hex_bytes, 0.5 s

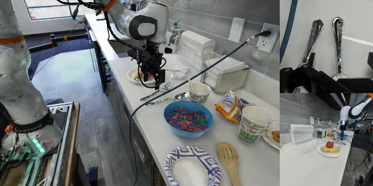R 37 406 673, -9 99 -5, -55 0 84, 88. Camera 472, -2 55 83, 100 4 0

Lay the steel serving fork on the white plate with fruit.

7F78027FA8047EA7FF000
